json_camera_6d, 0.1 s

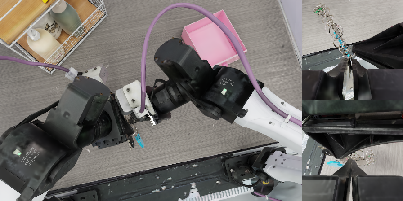R -43 45 525, -81 46 35, -42 -89 20, 2. L -59 66 518, 35 -13 93, 89 -26 -38, 7. Camera 764, 0 -18 -98
{"right": {"position": [-0.043, 0.045, 0.525], "rotation": [-0.406, -0.015, -0.914, -0.419, -0.886, 0.201], "gripper": 0.002}, "left": {"position": [-0.059, 0.066, 0.518], "rotation": [-0.290, -0.957, -0.026, 0.890, -0.259, -0.376], "gripper": 0.007}}

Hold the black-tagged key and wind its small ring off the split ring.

{"right": {"position": [-0.054, 0.018, 0.521], "rotation": [-0.374, 0.062, -0.925, -0.341, -0.937, 0.075], "gripper": 0.000}, "left": {"position": [-0.053, 0.093, 0.515], "rotation": [-0.243, -0.966, 0.090, 0.890, -0.259, -0.375], "gripper": 0.000}}
